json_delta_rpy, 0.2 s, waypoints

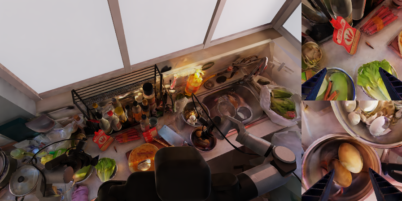R 345 -313 93, 22 9 -97, 61 -79 6, 66. L 237 417 202, 51 -20 -84, -40 -92 -2, 103. Camera 40 55 1202, 46 -1 -89, -5 -100 -2

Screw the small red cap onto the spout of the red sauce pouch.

{"right": {"position": {"x": 0.1, "y": 2.0, "z": 4.0}, "rotation": {"roll": 0.1, "pitch": -0.4, "yaw": 0.8}, "grip": 0.60}}
